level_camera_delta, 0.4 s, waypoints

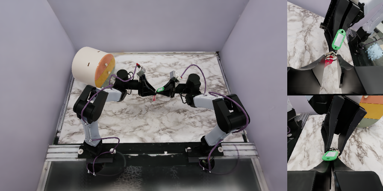R 84 767 468, -100 1 4, 4 3 100, 2. L 57 773 474, 100 0 -5, -5 -46 -88, 30. Camera 954, 0 87 50, 100 0 0

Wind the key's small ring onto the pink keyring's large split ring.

R500498499500499500498 L499500491542499499490
